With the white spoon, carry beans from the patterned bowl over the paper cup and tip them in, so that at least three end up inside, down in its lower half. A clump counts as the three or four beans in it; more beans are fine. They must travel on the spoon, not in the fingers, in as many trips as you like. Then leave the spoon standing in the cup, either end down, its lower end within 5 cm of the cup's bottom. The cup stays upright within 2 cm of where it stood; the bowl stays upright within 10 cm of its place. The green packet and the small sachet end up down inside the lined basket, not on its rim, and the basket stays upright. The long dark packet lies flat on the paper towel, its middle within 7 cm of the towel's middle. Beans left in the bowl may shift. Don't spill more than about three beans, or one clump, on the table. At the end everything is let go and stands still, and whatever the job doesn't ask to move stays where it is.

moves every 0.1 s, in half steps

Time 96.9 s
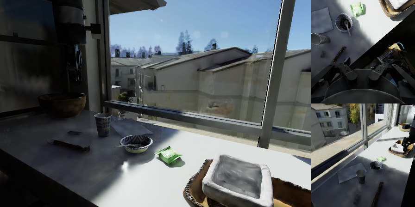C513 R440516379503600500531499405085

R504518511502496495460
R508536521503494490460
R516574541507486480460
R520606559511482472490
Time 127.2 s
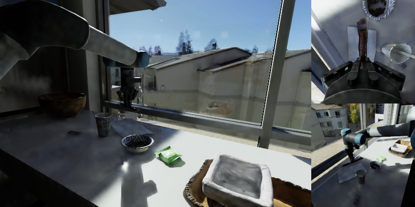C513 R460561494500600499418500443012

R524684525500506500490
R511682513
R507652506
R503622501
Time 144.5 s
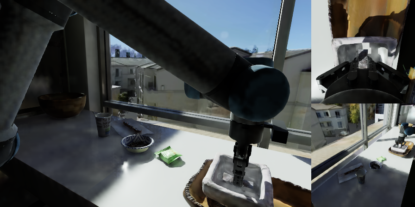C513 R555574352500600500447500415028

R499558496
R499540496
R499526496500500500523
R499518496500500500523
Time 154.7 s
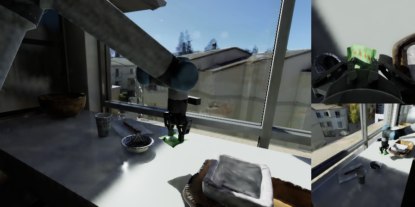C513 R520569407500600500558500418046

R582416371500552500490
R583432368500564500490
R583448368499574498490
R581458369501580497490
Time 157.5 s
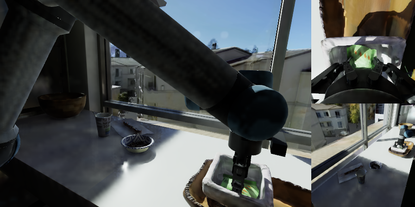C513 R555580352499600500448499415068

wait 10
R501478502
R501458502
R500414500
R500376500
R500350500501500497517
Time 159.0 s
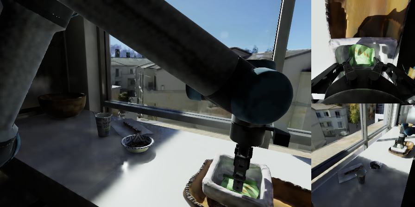C513 R555572351499600500448499415068

R500334500501500497517
R500352500501500497517
R500372500499500498516
R500410500
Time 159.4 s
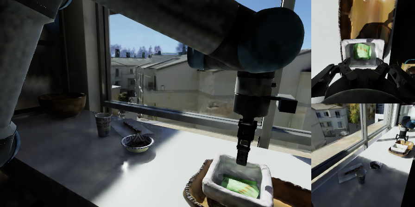C513 R555555352499600500448500415085

R500442500
R500466500
R499480503
R499488503
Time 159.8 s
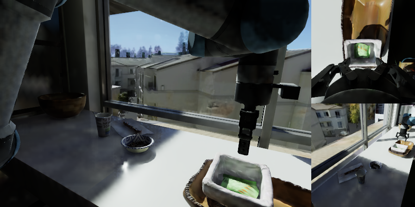C513 R555550351499600500448499415085

R499496503
hold
R500504500
R500506500
R500506500
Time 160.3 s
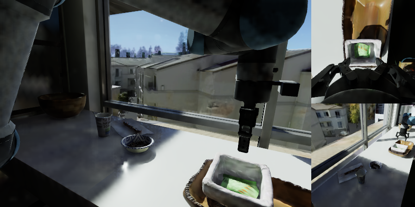C513 R555549352500600499448500415085

R500506500
R500506500
R500504500
R500504500
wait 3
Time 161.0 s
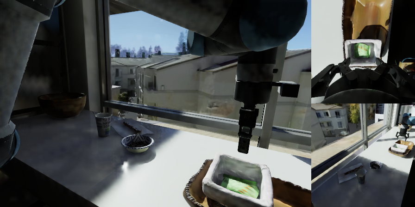C513 R555549352500600499448500415085

hold
hold
hold
hold
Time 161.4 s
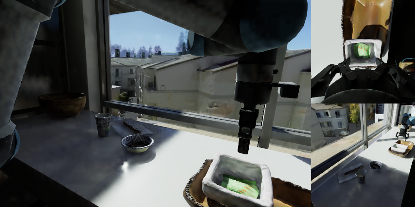C513 R555549352500600499448499415085

hold
hold
hold
hold
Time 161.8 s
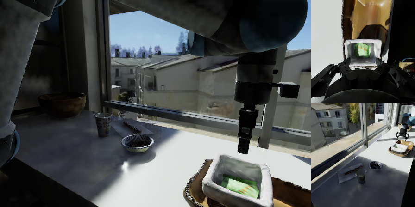C513 R555549352500600499448499415085

done
